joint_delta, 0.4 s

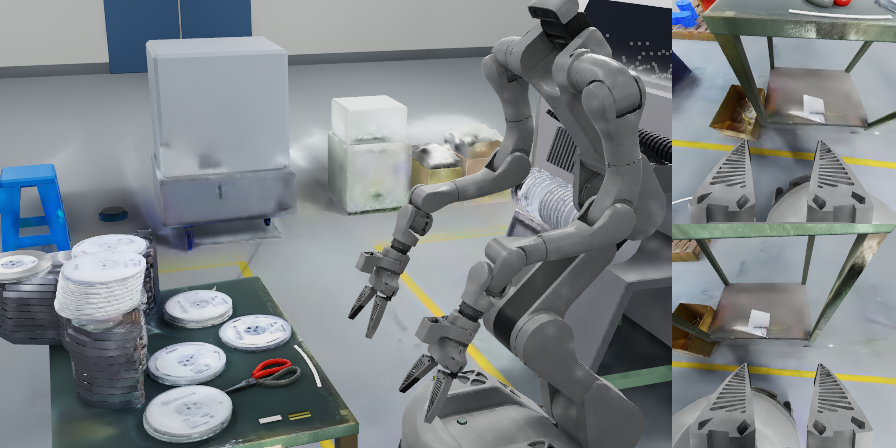R joints -69 -1 -1 -102 1 -55 1, 418 -215 -106, 47 4 -88, 3 -100 -3, 119. L joints 66 0 0 -102 -6 55 4, 446 225 -90, 50 0 -86, 4 -100 3, 118. Base. Camera 1143 1685 939, -30 -89 -34, -95 32 0

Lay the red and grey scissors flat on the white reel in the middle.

R500500500499500500500500 L414555514502312539658500
